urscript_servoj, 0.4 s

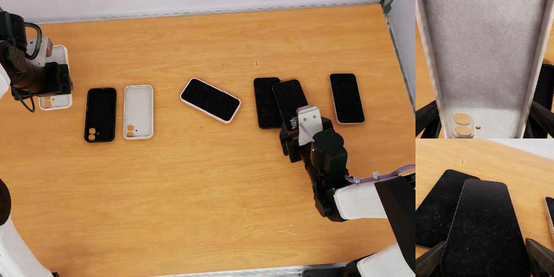R joints 14 99 18 53 10 -10, 366 -247 47, 89 3 -46, 15 -96 23, 72. L joints 5 121 101 -51 3 1, 480 335 103, 32 -1 -95, 4 -100 3, 75. Camera 58 -6 816, 35 -2 -94, -7 -100 -1
servoj([0.2427, 1.7344, 0.3137, 0.9307, 0.1758, -0.1719]) # right
rq_move(57) # right
servoj([0.0869, 2.1116, 1.7557, -0.8935, 0.0471, 0.0248]) # left
rq_move(48) # left

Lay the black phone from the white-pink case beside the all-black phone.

servoj([0.1143, 1.8536, 0.3040, 1.1881, 0.1137, -0.0114]) # right
rq_move(90) # right
servoj([0.1091, 2.2383, 1.7598, -1.0263, 0.0140, 0.1130]) # left
rq_move(88) # left
